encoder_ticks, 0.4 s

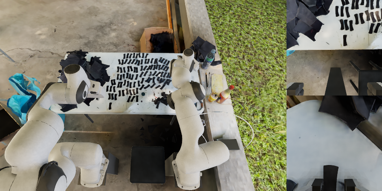R joints 17 78 -37 -60 36 145 68, 807 -402 13, 29 -23 -93, -62 -79 0, 26. L joints 0 -38 -1 -159 1 120 44, 325 305 306, -2 1 -100, 0 -100 -1, 78. Camera -100 -32 1159, 47 2 -89, 2 -100 -1
2246,2932,1625,1362,2454,3699,2824,26,2049,1618,2040,234,2056,3417,2553,78

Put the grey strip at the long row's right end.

2334,2788,1602,1175,2456,3716,2790,57,2049,1618,2040,234,2056,3417,2553,78
